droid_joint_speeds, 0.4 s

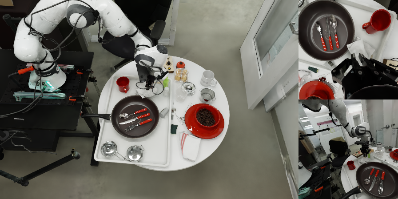R joints 10 49 -9 -101 5 135 -11, 579 5 127, -24 -7 -97, -20 98 -2, 22. Camera 593 -792 1284, 0 52 -85, 100 0 0

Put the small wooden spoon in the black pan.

[0.19, 0.09, 0.09, -0.04, 0.12, 0.52, 0.36, 0.75]
